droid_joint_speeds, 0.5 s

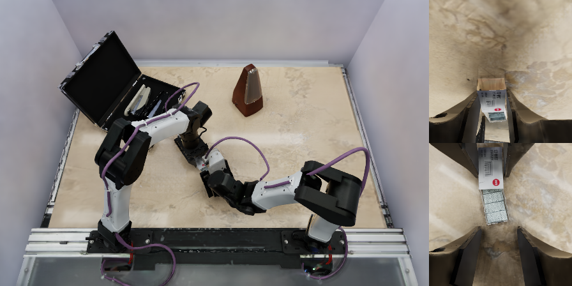R joints 67 97 35 22 29 21, 212 12 19, 70 42 -57, 53 -85 2, 47. L joints -35 117 81 -53 1 -69, 281 67 14, 0 -2 -100, 55 -83 2, 31. Camera -157 6 955, 48 0 -88, 0 -100 0

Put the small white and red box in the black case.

[0.00, 0.00, -0.01, 0.01, 0.02, -0.01, 0.45, 0.00, -0.01, 0.00, 0.02, 0.01, 0.00, 0.69]
